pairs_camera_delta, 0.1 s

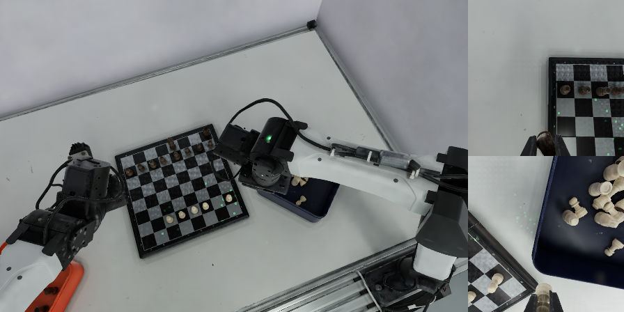R 68 58 694, 4 28 96, 96 25 -11, 10. L -287 67 668, -21 -21 96, 93 -34 13, 14. Camera 771, 0 -39 -92

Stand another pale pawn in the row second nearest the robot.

R: position x=-20 y=+3 z=-10 rotation rx=+0.3 ry=-2.8 rz=-4.9 grip=-10 | L: position x=-39 y=+24 z=-16 rotation rx=+1.4 ry=-2.5 rz=-5.5 grip=-14
